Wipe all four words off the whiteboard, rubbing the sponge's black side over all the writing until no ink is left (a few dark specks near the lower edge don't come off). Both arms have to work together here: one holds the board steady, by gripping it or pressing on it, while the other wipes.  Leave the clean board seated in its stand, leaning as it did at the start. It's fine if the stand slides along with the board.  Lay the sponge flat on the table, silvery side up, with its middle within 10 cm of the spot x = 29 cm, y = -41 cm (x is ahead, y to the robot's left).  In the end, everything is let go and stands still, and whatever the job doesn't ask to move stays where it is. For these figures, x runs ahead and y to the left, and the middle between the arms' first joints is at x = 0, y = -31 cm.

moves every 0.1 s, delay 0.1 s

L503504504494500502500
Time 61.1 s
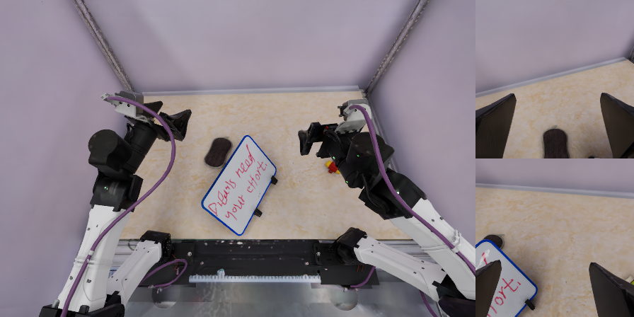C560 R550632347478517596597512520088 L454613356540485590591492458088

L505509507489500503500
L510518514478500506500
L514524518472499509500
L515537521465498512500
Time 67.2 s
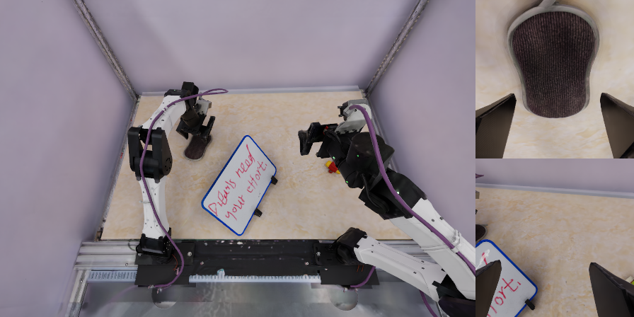C560 R550632347478517596597512520088 L448707391512598516593494465088

L498523498497501492500
L504523498499502494500
L507519498500503496500
L506516499500502497500
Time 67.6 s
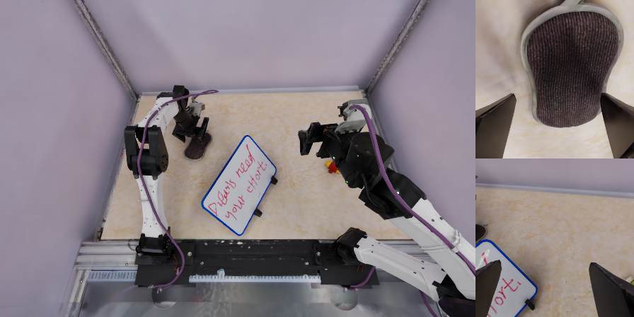C560 R550632347478517596597512520088 L445712391520597512593485467088

L508511500
L510508498
L512508496501501501500
L514508494501501502500
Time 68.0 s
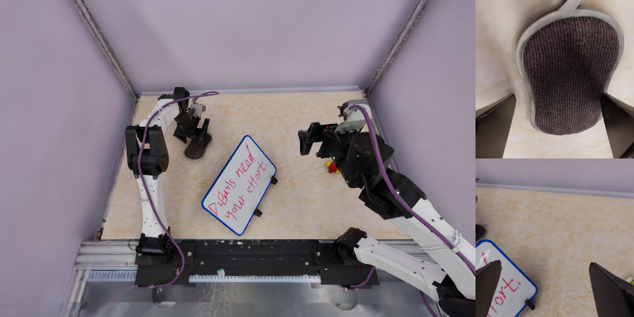C560 R550632347478517596597512520088 L445714391521597513593485467088

L515508494503501506500
L517510493504501510500
L517511493505500512500
L514512494505500514500
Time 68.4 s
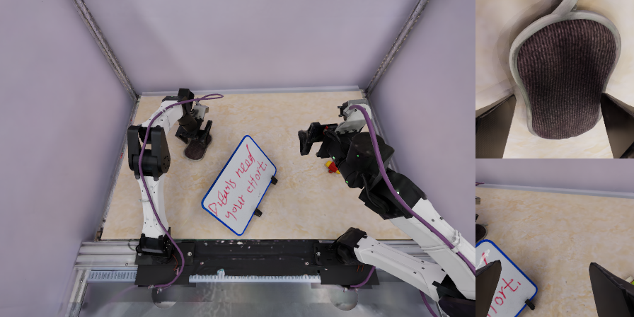C560 R550632347478517596597512520088 L447715391514598515593492464088

L509511495504498510500
L506509496502497505500
L505508496501497501500
L504508496500498500500
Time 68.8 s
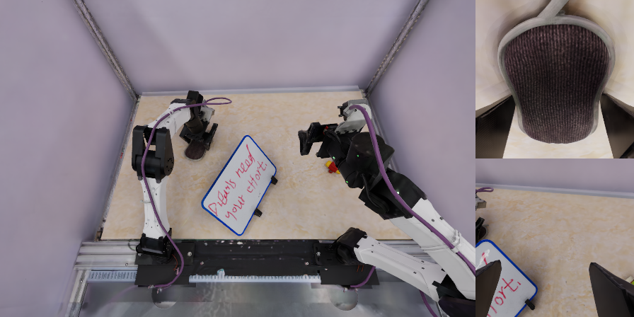C560 R550632347478517596597512520088 L449716390507598518593501463088

L504508496500498500460
L503508497500498500460
L501507497500498501460
L500507497500498501460
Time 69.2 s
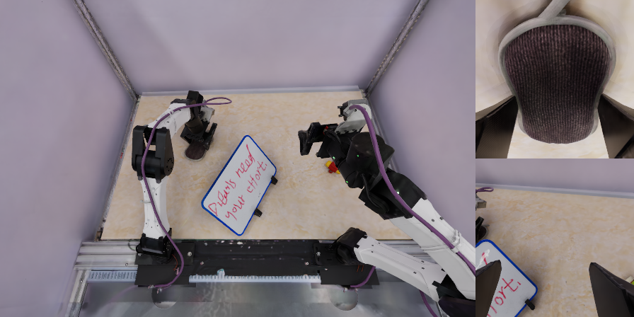C560 R550632347478517596597512520088 L450716390507598518593500463081

L500503497500498501460
L500499497
L501489497500496499490
L501480497501494498490
L503463495501490494490
L504446493501486490490
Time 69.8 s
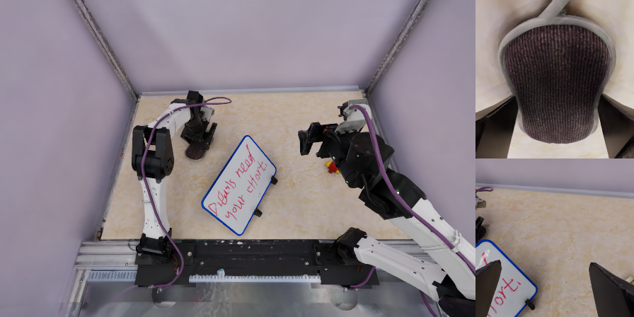C560 R550632347478517596597512520088 L450716390507598518594500465081

L509425489502480483490
L514408489504476478490
R489500497498498502466 L516404484504471474490
R478500493495496505466 L519409480502469472490
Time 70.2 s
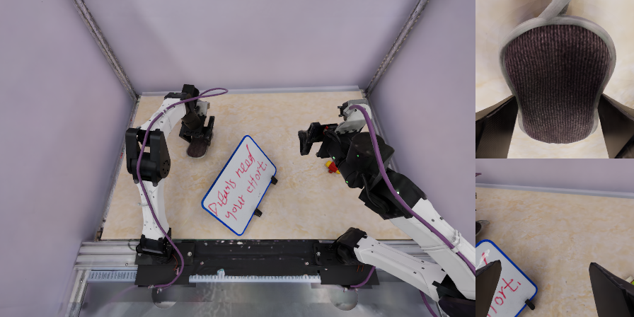C560 R550632347478517596597512520084 L453702387516597518597488480081

R457499487491494509475 L523422474499468469490
R443495482489493513500 L526434469496469468490
R436490479488493516500 L527443466494469467490
R437490479488495517500 L528445469494469466490
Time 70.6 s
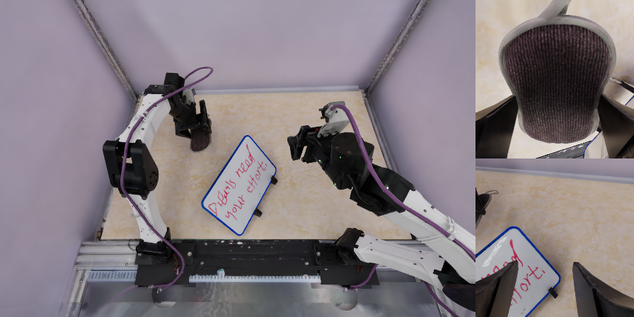C560 R535634343467524591594519529054 L458682381533591526593463508081

R439490480488497517500 L529441473496469465490
R437489480488498517500 L530437476498469465490
R435488484488498517500 L531433476498470465490
R434489489488498517500 L532431476498471465490
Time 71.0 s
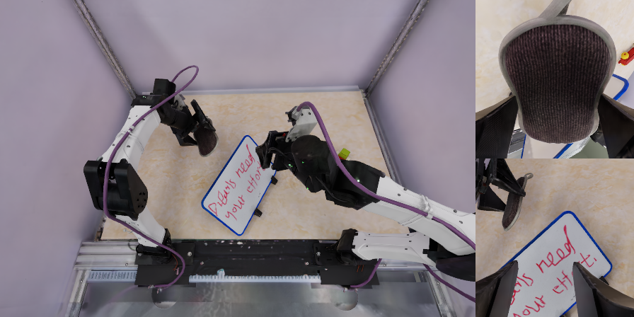C560 R512635336455533583588534534054 L465670370549581532573442537081

R443494499490498515500 L530436478498476468490
R451496506491498514500 L528442480497481471490
R465493510494498513500 L524454486498487477490
R473486513497498513500 L520464490498491482490
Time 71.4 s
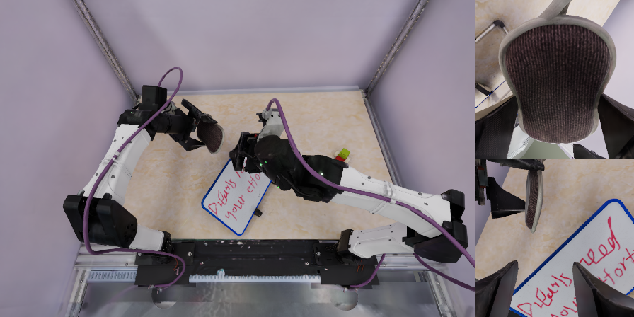C560 R495640335450539577584544532054 L472654363559568543544428554081

R484481510500499511500 L513476494499495488490
R490478508501500510500 L509483496501497492490
R493477505502500509500 L506486497502499494490
R494478504502501508500 L505487497504500495490
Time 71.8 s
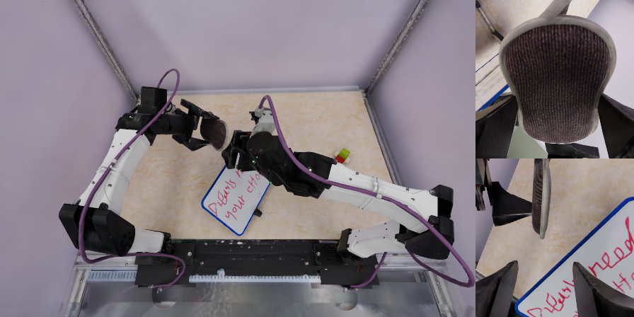C560 R491641336447540575582548532054 L475650362563564544533427560081

R496480505502501507500 L505486497505501496490
R496480505502501506500 L504487497505501497490
R497482504502501505500 L504488497505502497490
R498489503502501504500 L503491498503501498490
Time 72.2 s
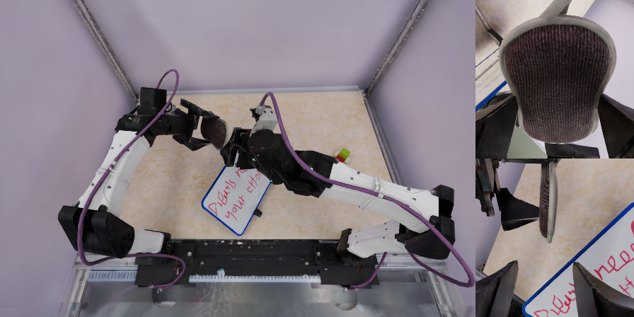C560 R490637337446537575579551532054 L476648361564562545531425559081

R499497501 L502497500
R500502501
R501504500 L500503501
R502505500 L499503501
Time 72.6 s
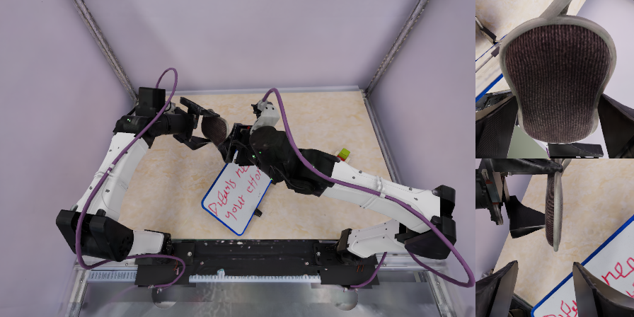C560 R489634337444534576578554533054 L476646361565560546530423557081

R502505500 L499503501
R502505500 L499503501
R502505500 L499503501
R502505500 L499503501
R502505500 L499503501
R502503500 L499503501
L499502501
